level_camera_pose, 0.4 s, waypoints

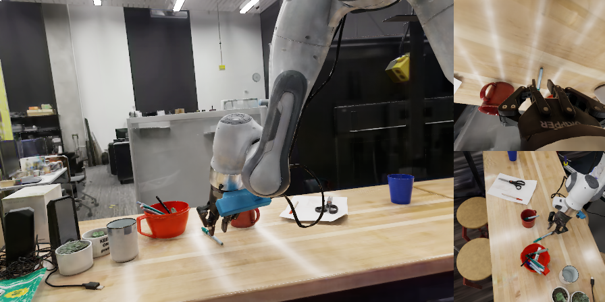R -48 314 780, -19 91 36, -88 0 -47, 32. Camera 354, -1 12 99, 100 7 0
R488579445481591536412500453032

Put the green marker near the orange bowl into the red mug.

R488584445482592536411501454032
